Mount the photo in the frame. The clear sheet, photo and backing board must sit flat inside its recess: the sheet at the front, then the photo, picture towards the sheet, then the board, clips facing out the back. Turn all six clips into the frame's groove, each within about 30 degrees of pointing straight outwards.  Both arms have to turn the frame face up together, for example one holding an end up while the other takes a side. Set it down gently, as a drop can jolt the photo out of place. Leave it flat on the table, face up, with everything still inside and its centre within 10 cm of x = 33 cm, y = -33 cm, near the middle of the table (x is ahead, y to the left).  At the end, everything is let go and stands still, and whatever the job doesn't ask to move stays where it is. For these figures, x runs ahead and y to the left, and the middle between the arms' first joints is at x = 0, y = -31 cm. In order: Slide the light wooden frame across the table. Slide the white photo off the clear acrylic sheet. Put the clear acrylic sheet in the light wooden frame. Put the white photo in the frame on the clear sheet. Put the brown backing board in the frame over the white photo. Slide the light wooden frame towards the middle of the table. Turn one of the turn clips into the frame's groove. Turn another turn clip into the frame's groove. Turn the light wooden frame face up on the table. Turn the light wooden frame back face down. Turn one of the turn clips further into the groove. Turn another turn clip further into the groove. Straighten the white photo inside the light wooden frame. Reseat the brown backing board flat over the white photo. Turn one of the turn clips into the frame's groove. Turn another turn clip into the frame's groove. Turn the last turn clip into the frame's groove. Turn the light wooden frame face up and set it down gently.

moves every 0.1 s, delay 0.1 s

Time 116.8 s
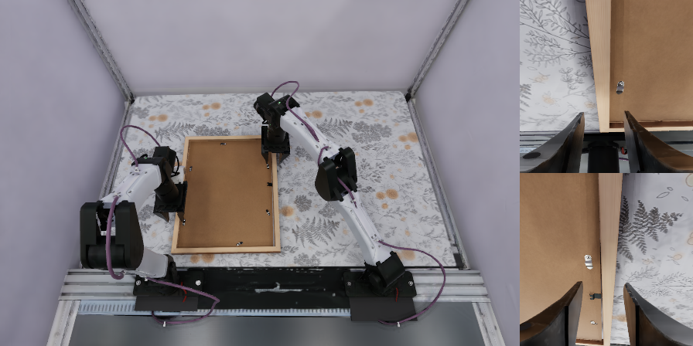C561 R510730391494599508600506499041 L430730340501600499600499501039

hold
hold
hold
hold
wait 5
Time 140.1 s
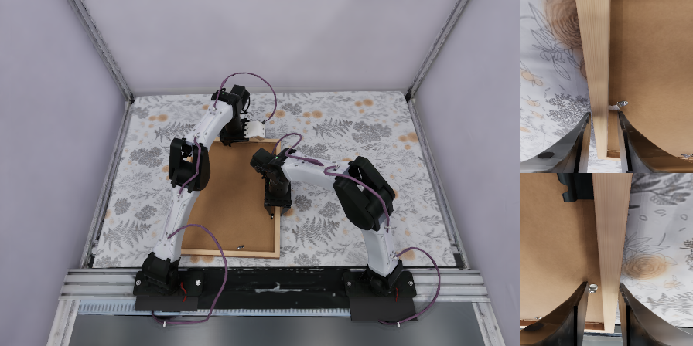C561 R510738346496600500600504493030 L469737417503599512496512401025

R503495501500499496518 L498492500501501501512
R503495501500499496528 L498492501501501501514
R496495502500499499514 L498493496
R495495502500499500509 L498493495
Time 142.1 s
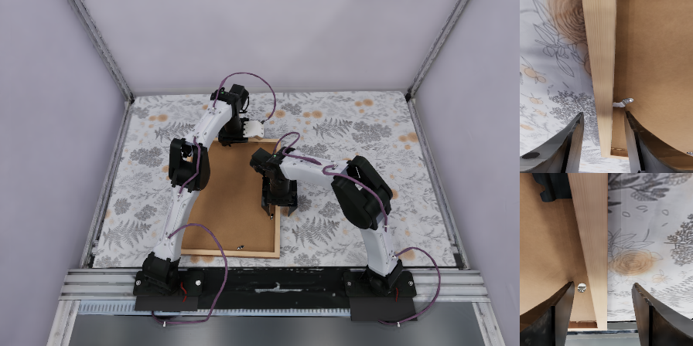C561 R513737346503600498600497494058 L468737418503599513495513401039

R500503503 L502505498
R500503503 L502505498
R500503503 L502505498
R500503503 L502505498
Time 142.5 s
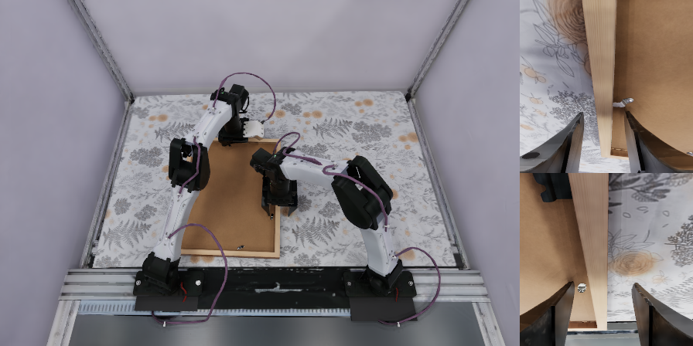C561 R513737346502600498600497494058 L468737418503599513495513401040

R500503503 L502505498
R500503503 L502505498
R500503503 L502505498
R500503503 L502505498
R500503503 L502505498
R500503503 L502505498
R500501503 L502501498
R500499504 L503497498
R500499505502501502505 L504497498
R500499506502501502505 L506497498
R500499508502501502506 L507497498500499500506
R499499509 L508497497500500500506
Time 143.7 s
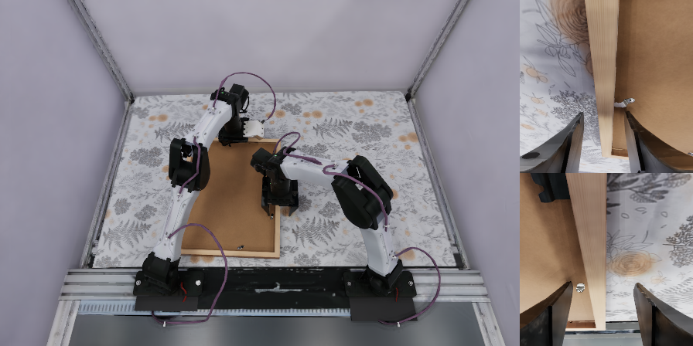C561 R513737346503600498600497495062 L468737419503599513495513401041

R498499508 L507498496499500500505
R497499508 L506498495
R497499507 L505498495
R497499508502501502500 L506498494
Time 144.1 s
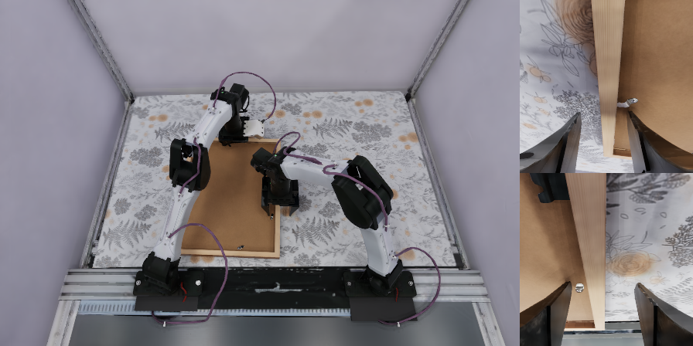C561 R514737346503600498600497495063 L468737419502599514495514401045

R497499507502501502500 L506498494
R497499507 L505498495
R497499507 L505498495
R497499507 L504498496
R497499505 L503498497
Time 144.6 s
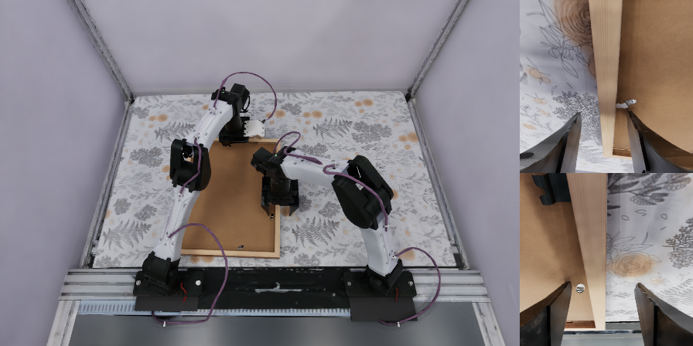C561 R513737346501600498600498495064 L469737419502599513494513401045

R498499504 L501498499
R499499503
R499499502
hold
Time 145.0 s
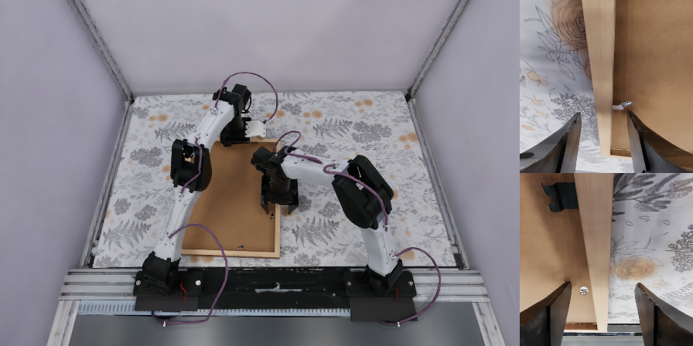C561 R513737347500600499600500495064 L470736418502599513495513401045

hold
R501499499
R502499498
R502499498
R502499498
R502499498
R502499498
R501499499
R501500499500500499489 L500504500
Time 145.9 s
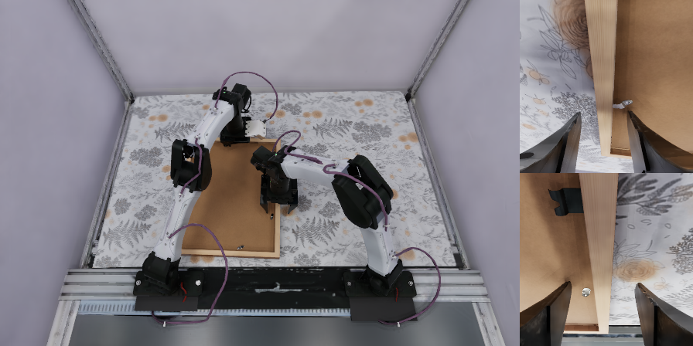C561 R512737348500600500600500495063 L470736418502599513495513401045

R501502499500500500489 L500506500
R501503499499500500485 L500507500
R501503498499500500493 L500507499
R501503497499500500495 L500506500
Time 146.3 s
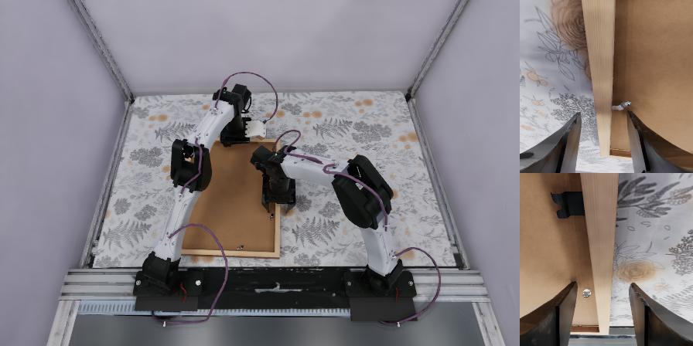C561 R512737348500600501600500494048 L470737418502599512495513401045

R502503497 L500506500
R502503497499500499493 L500505499500500500491
R502503496499500499493 L500505499500500500491
R502503496499500499487 L500505500500500500486
